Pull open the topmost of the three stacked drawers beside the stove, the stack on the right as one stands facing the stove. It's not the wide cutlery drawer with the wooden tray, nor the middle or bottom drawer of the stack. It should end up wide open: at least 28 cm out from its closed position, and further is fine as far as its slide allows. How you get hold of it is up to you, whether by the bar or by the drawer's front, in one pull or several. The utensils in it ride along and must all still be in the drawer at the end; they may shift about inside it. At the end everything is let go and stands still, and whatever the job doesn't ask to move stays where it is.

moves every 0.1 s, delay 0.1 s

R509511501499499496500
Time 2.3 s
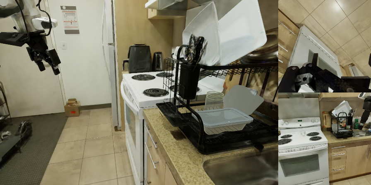C519 R408535411505597524412493546088e366455283

R519522501498497491500
R528532502496496487500
R533539503496496484500
R535540504496496484500
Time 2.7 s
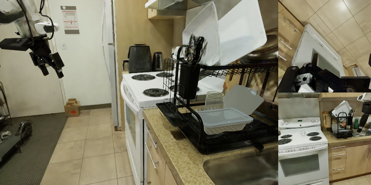C519 R414542411513597521410503543088e367454286

R527530504497497488500
R527529504497497488500
R530528504497497486500
R533532504497497484500
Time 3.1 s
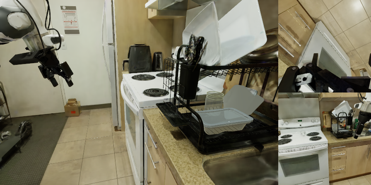C519 R422551412525595518409516539088e369454292

R526527504498498488500
R526528505498497488460
R529529505498497487460
R533532505497496485463
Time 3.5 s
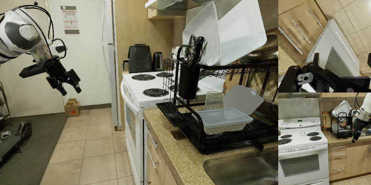C519 R429559412536592516411528536080e371454298

R525527505498497489472
R525529506498497490482
R527529507498497488490
R532531508498496486500
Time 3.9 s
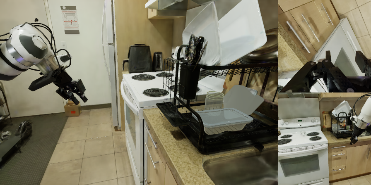C519 R438569412548586514415543530048e378454306

R526525510499497490500
R527526513499497490500
R530526514498497489500
R535530514498496486500
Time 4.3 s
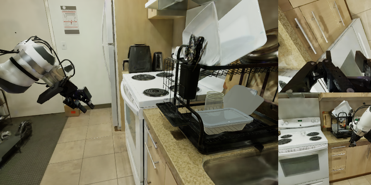C519 R445578412558580514420554525047e385456313

R529524512498498489500
R531526512498498489500
R535526512497498487500
R540529511497497485500
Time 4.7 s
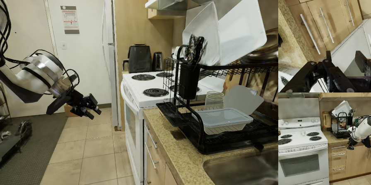C519 R453586413567573513426564520047e394460320

R532524511498498488500
R532527512498498488500
R534526513498497486500
R538528514497496484500
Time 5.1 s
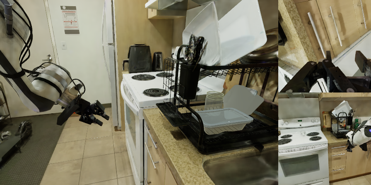C519 R462594414575565513433573516047e402465327

R530524513498497487500
R532526513498497487500
R534526514498497486500
R539527514498496484500
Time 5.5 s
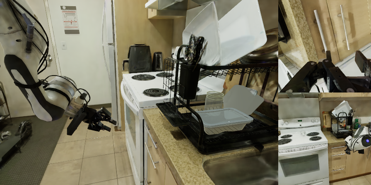C519 R471602415582556514443581511047e409472334

R532523513498497487500
R533524514498497487500
R536524515498496486500
R540525515498495484500
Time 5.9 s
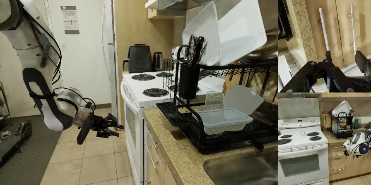C519 R480610416588546515453588506047e414481341

R533521513498496487500
R535521513498497486500
R535518515498496486500
R536516516499496486500
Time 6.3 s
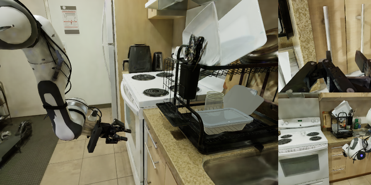C519 R490616417592535516464593501047e418490347

R533516515499496487500
R526512513499497490500
R522508513500497491500
R519504512500498492500
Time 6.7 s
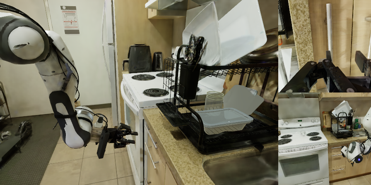C519 R497621419594528518472596498047e420498351

R517501512500498492500
R516500511500498493500
R514500510500498493500
R514500509500498494500
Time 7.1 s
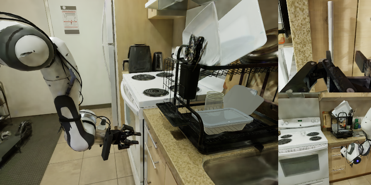C519 R501622420595523519477597497047e421502353

R513501509499498494500
R513500508499498494500
R510499508499498495500
R507499507500498496500
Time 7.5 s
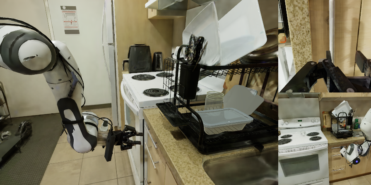C519 R504623421596521519480598496047e422504354

R505498507500498496500
R504497507500498496500
R504496506500498497500
R503496506500499497500
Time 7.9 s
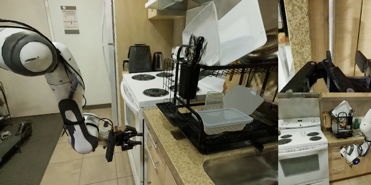C519 R504623421596520520481598496047e422505354

R503497505
R502499503
hold
hold
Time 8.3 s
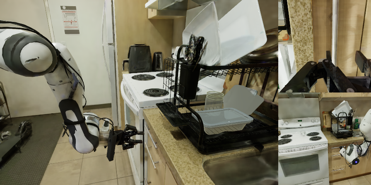C519 R505623423596518521483598496047e421506355

hold
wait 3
R508500501
R516501503
R524501505
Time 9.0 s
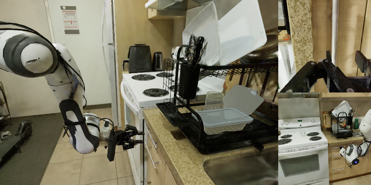C519 R506622423596517521484599496047e422507355

R529503507
R530505507
R530506507499499503500
R525506506498499503500
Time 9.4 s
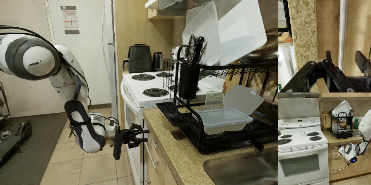C519 R514621424597515521485599498047e423509355

R521505505498499503500
R514505504498500503460
R508506503498500503460
R504506502498500503460
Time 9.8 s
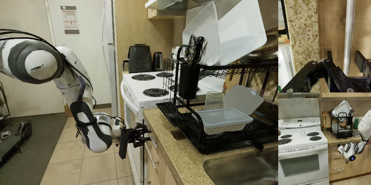C519 R519621425597515521486599498035e425511354

R502506501498500503465
R502506500498500503474
R502502500498500502483
R503500500498500502487
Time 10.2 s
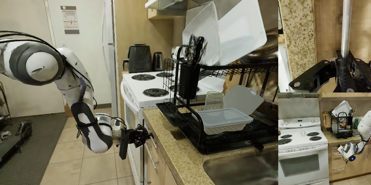C519 R519622425596516521485599497013e425511355

R503500500498500502487
R503500500498500502487
R503500500
R503500500
R503500500
R503500500
R496500499
R490500497
R475500494
R461500491
R459500490
R446500487
R436500485
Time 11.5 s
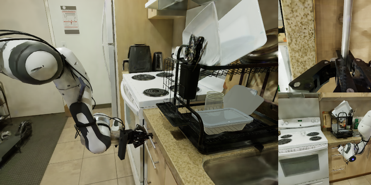C519 R516622425597515521486599496013e423510355

R429500483499500503490
R425500483500500503490
R425500483500500503490
R428500483500500504490
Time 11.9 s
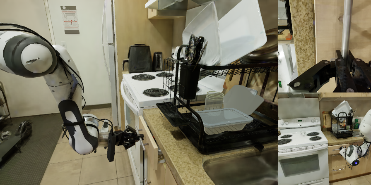C519 R501622421597514521486599496013e419506357

R430500484500500504490
R431500484500500504490
R431500484500499504490
R431500484500499504490
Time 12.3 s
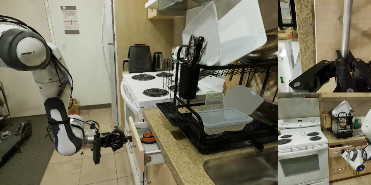C519 R486622418597514520486599496013e413502358

R431500484500499504490
R432500484500499504490
R432500484500499503490
R432500484500499503490
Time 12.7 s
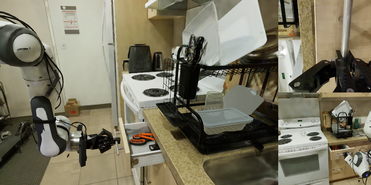C519 R471622415597515521486599496013e408499360

R432500484500500503490
R434500484500499503490
R438500485500499503490
R445500487500499503490
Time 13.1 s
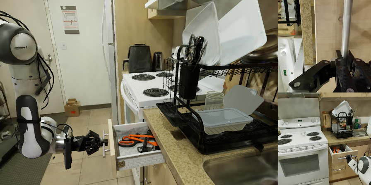C519 R457622412597514520486599496013e402498361

R452500488500499503490
R461500490500499503490
R467500492500499503490
R471500493500499503490
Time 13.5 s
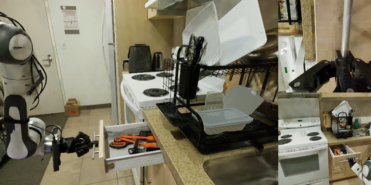C519 R447622410597515521486599496013e398498362

R474500493500500503490
R475500493500500503490
R475500493500500503490
R476500493500500503490
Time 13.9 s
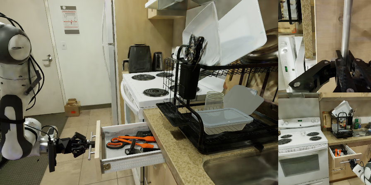C519 R444622409597515521486599496013e396498363

R476500494500500503490
R478500494500500503490
R481500495500499503490
R484500495500499503490
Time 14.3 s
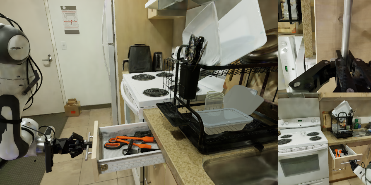C519 R441622409597515521486599496013e395498363

R486500496500499503490
R487500496500500503490
R487500496500500503490
R488500496
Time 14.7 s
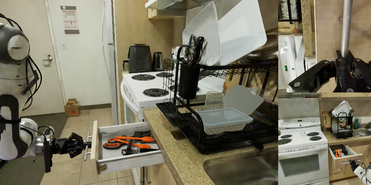C519 R440622408597515521485599496013e395497363

R490500497
R495500498
hold
R503500499
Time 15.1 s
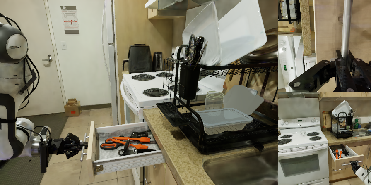C519 R437622408596517521483599496013e394497363

R504499500
R505499500
R505499500
R505499500
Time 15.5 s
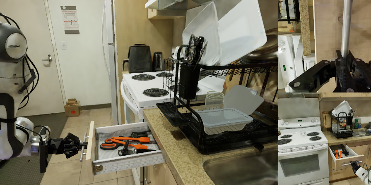C519 R436622408596518521483598496013e394496363

R505499500
R505499500
R505499500
R504499500
R504499500
R504499500
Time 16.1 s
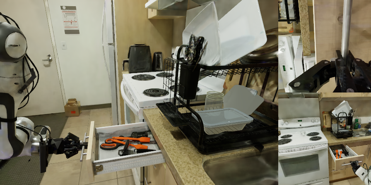C519 R437622408596518521482598496013e394496362

R503499500
R503499500
R502499499
R502499499500500499540
R502499499500500499540
R502499499500500499540
R498500501500499499531
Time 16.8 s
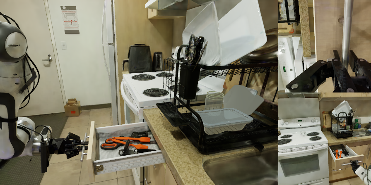C519 R439622407596518520482598496031e394496362

R496499502500499499523
R495499502500498499514
R495499502500498499506
R495500502
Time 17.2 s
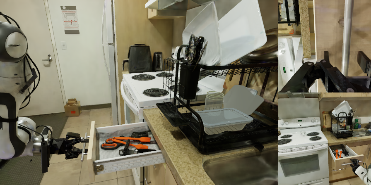C519 R439622407596518520483598496054e394496362

R495500501
R496500500
R497501500
R498501499
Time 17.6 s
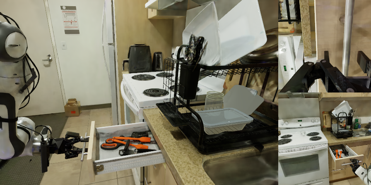C519 R438622408596517521483599496054e394496362

hold
hold
R488499497
R478497495
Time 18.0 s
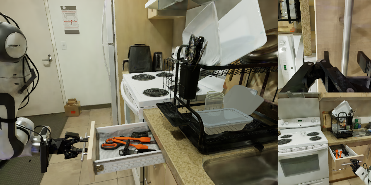C519 R437622408596517522484599496054e393496363

R475496494
R467485490
R462474487
R471475488500503501500
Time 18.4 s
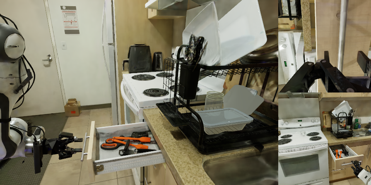C519 R428620407596517523484599495054e391495363

R483478491500503501500
R496484493
R503489493500503500500
R504492493500503500500
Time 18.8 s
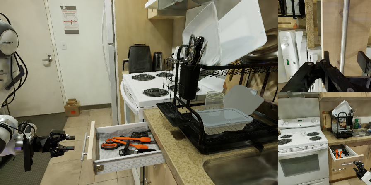C519 R423617406596517524484599496054e388492362

R504494493500503501500
R504494495
R503495498
R502498499
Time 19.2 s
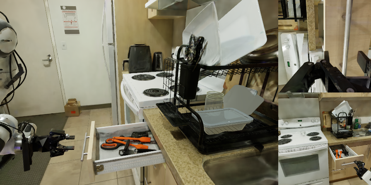C519 R423615405596516522484599496054e388491361

hold
R500504500
R500504500
R500503501
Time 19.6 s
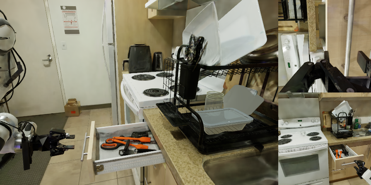C519 R424614404596517521483598496054e387490360

R500502501
hold
hold
hold
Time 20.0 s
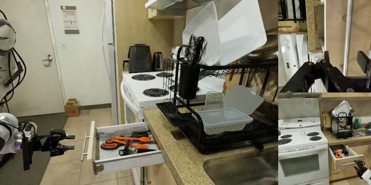C519 R424615404596518521483598496054e387490360

hold
hold
hold
hold
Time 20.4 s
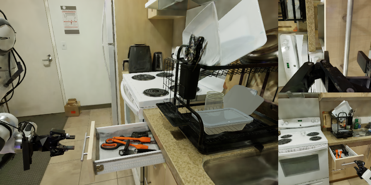C519 R424615404596518521483598496054e387490360

hold
hold
hold
hold
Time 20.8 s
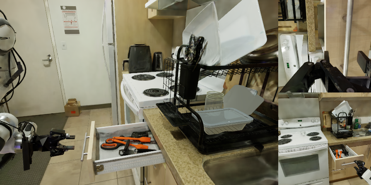C519 R424615404596518521483598496054e387490360

hold
hold
hold
hold
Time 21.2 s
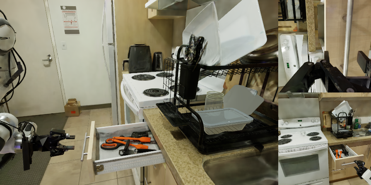C519 R424615404596518521483598496054e387490360

done
